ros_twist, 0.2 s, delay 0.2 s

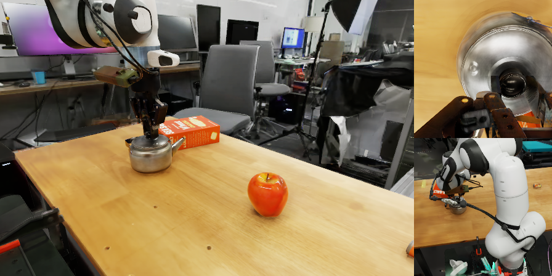R 492 227 100, 3 -2 -100, -3 100 -2, 24. Camera 140 -332 338, 66 66 -36, 71 -71 2

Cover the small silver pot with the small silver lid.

twist: {linear: {x: 0.002, y: 0.000, z: -0.001}, angular: {x: 0.00, y: 0.00, z: 0.00}}
gripper: {position: 0.000}
